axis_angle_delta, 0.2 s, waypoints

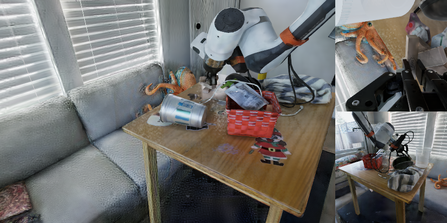R 685 -13 56, 58 -44 -68, -55 40 -73, 14. Camera 143 596 346, 71 -52 -48, -62 -78 -7

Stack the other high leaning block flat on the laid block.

position: 0.1 0.1 -0.5; rotation: 0.99 -0.01 -0.14 0.4; gripper: 0.0
